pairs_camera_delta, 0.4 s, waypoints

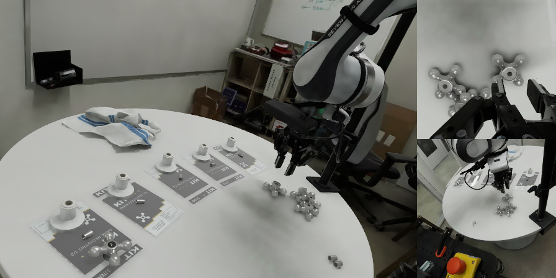R 201 77 758, -27 87 41, -53 -49 69, 33. Camera 403, 25 -88 -41

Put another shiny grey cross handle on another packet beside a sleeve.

position x=-10 y=+28 z=+14 rotation rx=+0.5 ry=+0.8 rz=-0.3 grip=+1
